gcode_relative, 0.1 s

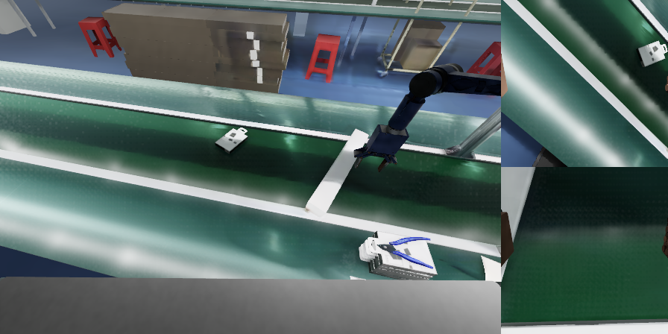R 505 -432 99, 0 -1 -100, -24 -97 1, 74. L 282 482 678, 56 0 -83, 46 -83 31, 75. Base. Camera 23 -1 684, 64 0 -77, 1 -100 0

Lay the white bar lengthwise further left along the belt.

T1 G91 G1 X14.2 Y9.5 Z-4.6 A-0.1 B0.0 C-5.1 S75.4
